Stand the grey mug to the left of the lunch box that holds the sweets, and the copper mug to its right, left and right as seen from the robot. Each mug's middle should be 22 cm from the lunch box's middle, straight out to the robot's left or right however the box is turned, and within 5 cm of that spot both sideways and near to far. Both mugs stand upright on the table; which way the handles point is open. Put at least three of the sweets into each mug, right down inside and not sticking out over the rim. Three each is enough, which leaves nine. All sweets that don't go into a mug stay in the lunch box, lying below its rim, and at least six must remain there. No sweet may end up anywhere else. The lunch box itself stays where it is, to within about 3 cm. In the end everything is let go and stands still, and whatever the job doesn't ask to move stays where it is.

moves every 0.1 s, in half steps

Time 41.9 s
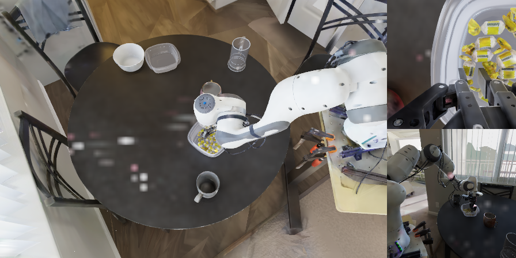C562 R519758383512597522454525415021e610629351

R501494498
R504494498
R504498498
hold
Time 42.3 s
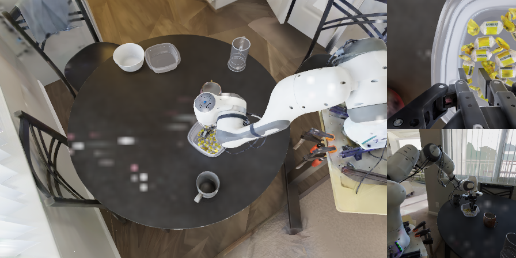C562 R519757383512597522454525415021e610629351

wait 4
R502498508
R503496514500502500500
R503500511
R502502508
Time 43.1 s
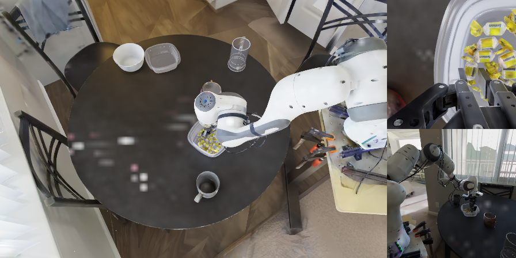C562 R520757384512597521454525415021e610628351

R498508503
R497514498
R497518498
R496522500
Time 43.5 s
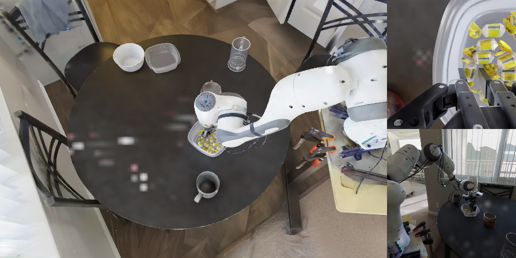C562 R520758383513597521454524415021e610628351

R493524503
R492524505
R492522505
R491520504
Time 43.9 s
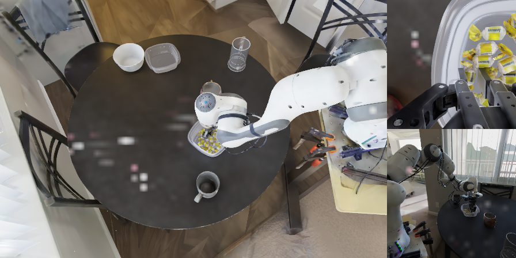C562 R521759383513597521454524415021e610629352

R491516504
R490516505
R490514505
R490514505
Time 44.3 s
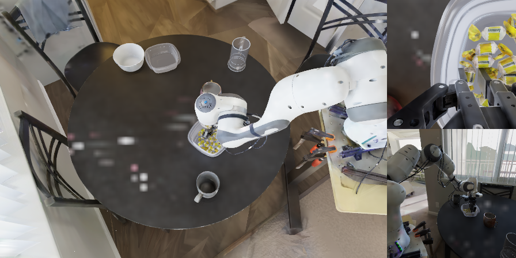C562 R521759383513597521454524415021e610629352

R491514504
R492510505
R492506502
R493506503
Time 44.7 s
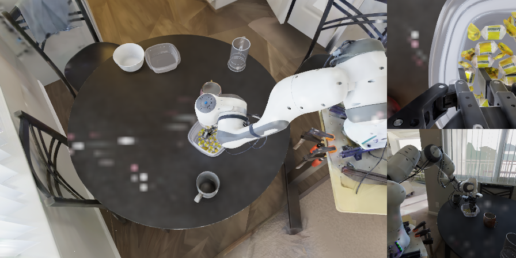C562 R520760383512597521454524415021e610630351

R493506503
R495502501
hold
hold
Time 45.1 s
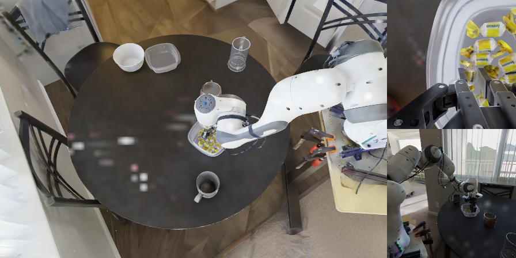C562 R519761383512597521454524415021e609631351

hold
hold
hold
hold
R503502502500500500479
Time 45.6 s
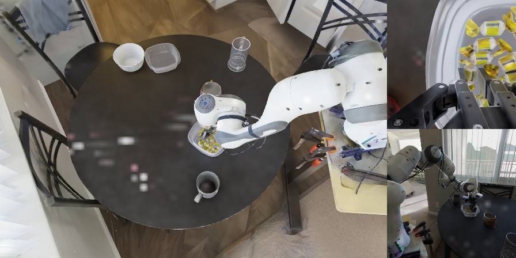C562 R519761383511597521454524415019e609631351

R503502502500500500479
R503502502501500498482
R503500502501500498486
R503500502501500498486
R503500502501500498486
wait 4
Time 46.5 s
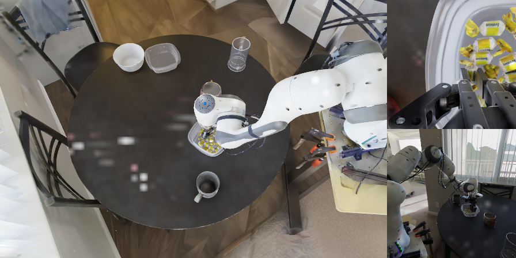C562 R519761383512597521454524415015e609631351

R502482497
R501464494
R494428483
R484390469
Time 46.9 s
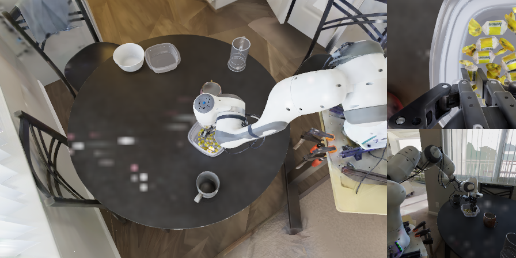C562 R519759384513597522454526415015e610630351

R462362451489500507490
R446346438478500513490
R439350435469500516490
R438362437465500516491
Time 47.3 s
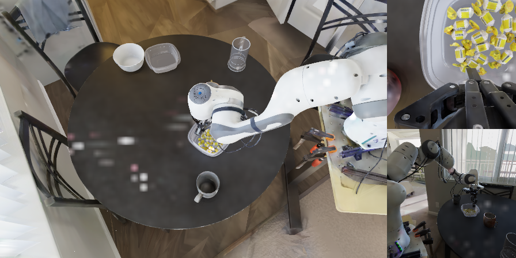C562 R510741377507598516453517414001e612624352

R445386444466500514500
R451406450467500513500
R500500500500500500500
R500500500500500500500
